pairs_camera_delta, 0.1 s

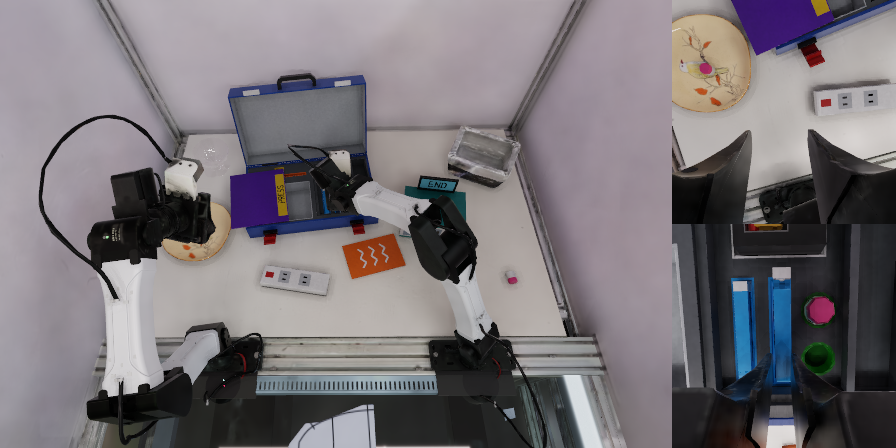R 6 -69 1072, -6 -22 97, 99 -11 4, 11. L -288 0 790, 20 -23 95, 97 21 -15, 42. Camera 962, -3 -50 -86

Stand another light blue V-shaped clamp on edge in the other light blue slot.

R: position x=-3 y=+4 z=+1 rotation rx=-0.1 ry=+0.1 rz=-0.2 grip=-11 | L: position x=+0 y=+0 z=+0 grip=+1
